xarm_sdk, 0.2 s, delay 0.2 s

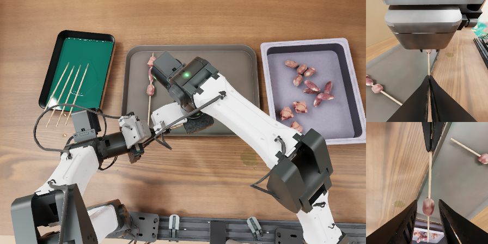R 277 84 119, 0 1 -100, 88 47 1, 41. L 235 169 104, 43 -84 -33, -89 -46 1, 3. Camera 32 53 880, 29 7 -95, 11 -99 -4
right.set_servo_cartesian([276.7, 84.4, 118.6, 179.6, -0.3, 118.3])
right.set_gripper_position(365)
left.set_servo_cartesian([235.5, 169.4, 104.3, 179.0, -70.5, -61.9])
left.set_gripper_position(24)

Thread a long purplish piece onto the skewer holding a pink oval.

right.set_servo_cartesian([308.3, 28.1, 143.0, 179.5, 0.7, 110.2])
right.set_gripper_position(368)
left.set_servo_cartesian([235.4, 169.3, 104.3, 178.9, -70.5, -61.8])
left.set_gripper_position(0)
